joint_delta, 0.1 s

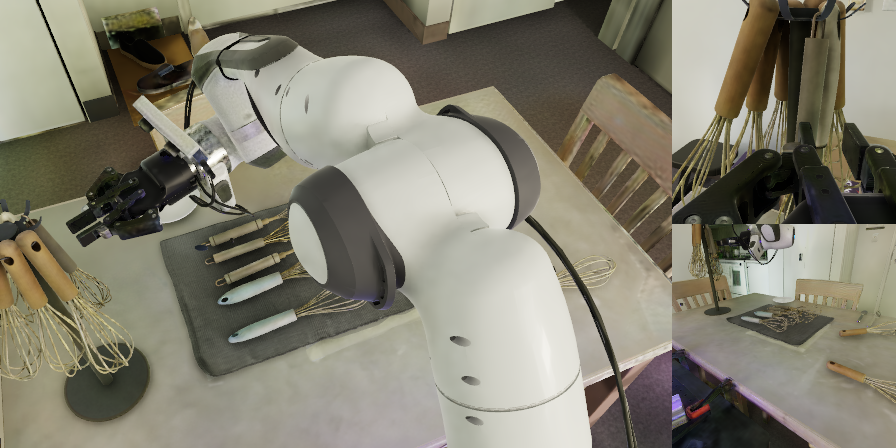R joints 3 36 3 -93 76 82 48, 567 335 331, -36 93 -5, 93 36 0, 26. Camera -28 204 958, 59 -24 -77, -37 -93 0

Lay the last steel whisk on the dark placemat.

R507497500460506520468501
